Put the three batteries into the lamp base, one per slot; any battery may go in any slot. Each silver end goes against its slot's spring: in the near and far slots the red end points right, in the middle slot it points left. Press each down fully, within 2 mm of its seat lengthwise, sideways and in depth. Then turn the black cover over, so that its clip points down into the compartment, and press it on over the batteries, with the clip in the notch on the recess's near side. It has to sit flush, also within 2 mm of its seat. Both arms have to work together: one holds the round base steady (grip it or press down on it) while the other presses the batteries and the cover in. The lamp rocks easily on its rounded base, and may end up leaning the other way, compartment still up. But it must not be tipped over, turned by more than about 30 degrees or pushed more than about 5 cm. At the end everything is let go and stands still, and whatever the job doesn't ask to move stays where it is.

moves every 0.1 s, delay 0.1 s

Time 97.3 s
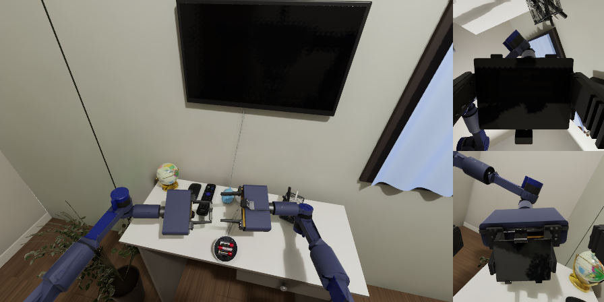C537 R496641367401490496500462592081e571632284 L488654370599509505499458591059e398635282 E500537

hold
hold
R504525494502499492500e509505497
R517579479507494474500e528513493
R536616466510490463500e542517489
R538593471508491470500e535513490
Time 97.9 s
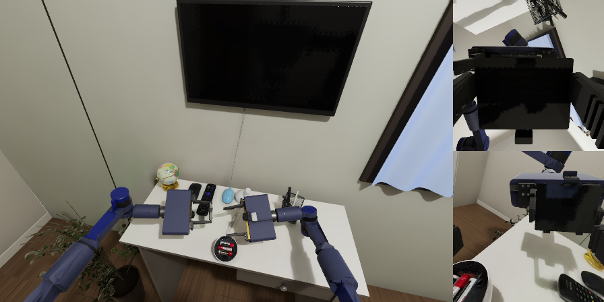C537 R501663361402516490484457589081e576634283 L488654370599509505499458591059e398635282 E500537

R519539487503496487500e516505495
R504506498
hold
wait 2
R494503500 L499501499502500503490
R489505499 L499503498504501505490
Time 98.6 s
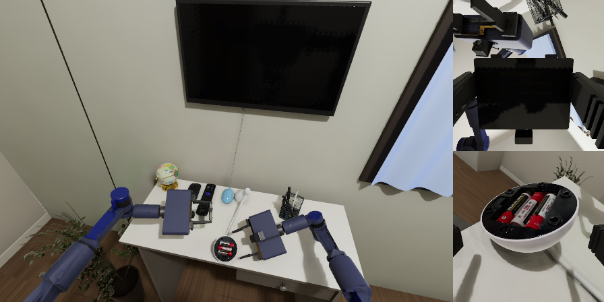C537 R509680355407535486471456585081e584637281 L488654370599510505500457590059e398635282 E500537

R488505498 L499504498504501505504
R491504499 L501505496507502509500
R492502499 L503507494510504513490
R493502499 L503507493511504513490
R493503499 L503507493511504513504
